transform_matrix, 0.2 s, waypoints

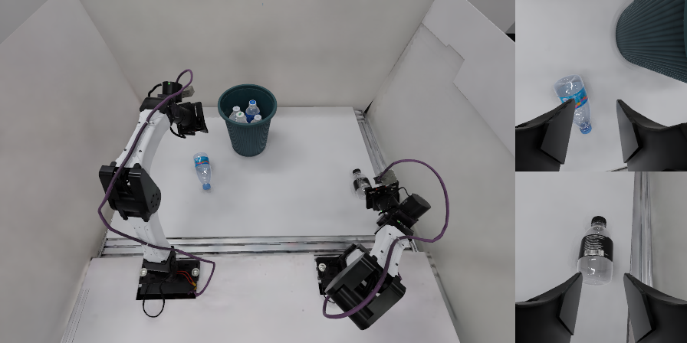R 247 -432 116, 93 0 -37, 12 -94 31, 48. L 472 217 205, 56 -22 -80, -1 -96 26, 52. Camera -109 10 854, 52 -2 -86, -2 -100 1
right matrix: 0.352 0.123 0.928 0.247 0.337 -0.941 -0.003 -0.432 0.873 0.314 -0.373 0.116; gripper: 0.048
left matrix: 0.827 -0.012 0.562 0.472 0.139 -0.965 -0.224 0.217 0.545 0.263 -0.796 0.205; gripper: 0.052

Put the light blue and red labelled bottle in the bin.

right matrix: 0.353 0.123 0.928 0.247 0.336 -0.942 -0.003 -0.432 0.873 0.313 -0.374 0.116
left matrix: 0.954 0.144 0.265 0.450 0.207 -0.952 -0.227 0.237 0.219 0.271 -0.937 0.147
